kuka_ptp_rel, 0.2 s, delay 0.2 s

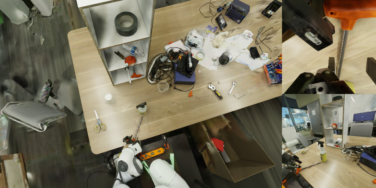R joints 122 37 -44 -168 62 185 55, 276 139 74, 43 -30 -85, 57 82 0, 42. Camera 239 118 1427, 26 -8 -96, -25 -97 2

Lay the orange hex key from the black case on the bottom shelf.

PTP_REL {A1 -13.26, A2 -3.30, A3 6.31, A4 0.41, A5 -3.58, A6 4.55, A7 -2.65}
GRIP(41.3)
